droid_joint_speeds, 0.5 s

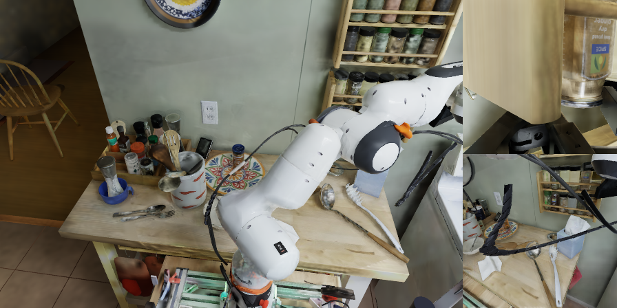R joints -49 40 -14 -63 89 83 -106, 617 -465 438, 79 59 -16, -60 80 -2, 39. Camera -499 -13 979, 76 11 -64, 14 -99 0

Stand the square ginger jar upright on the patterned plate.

[0.01, 0.00, -0.01, 0.00, 0.00, 0.00, 0.00, 0.99]
